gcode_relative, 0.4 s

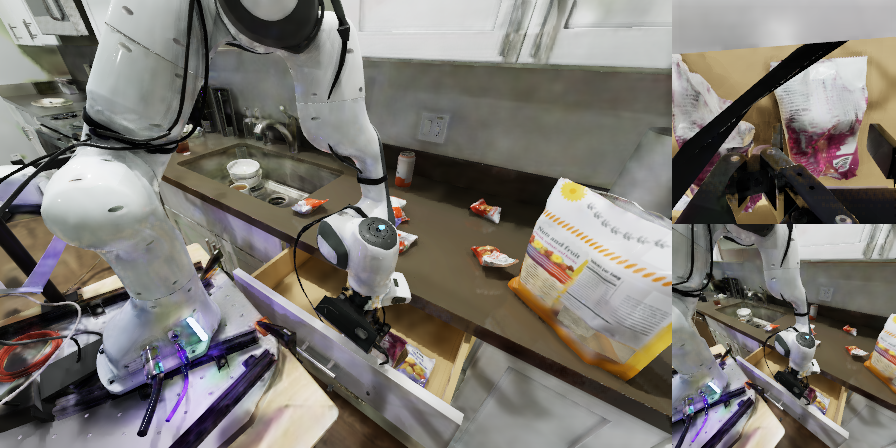R 308 -227 -132, 2 10 -99, -13 99 10, 65. Camera -8 -485 481, 56 60 -57, 73 -68 0

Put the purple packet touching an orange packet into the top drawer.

G91 G1 X-1.1 Y-3.5 Z48.3 A0.0 B-0.1 C0.0 S67.9
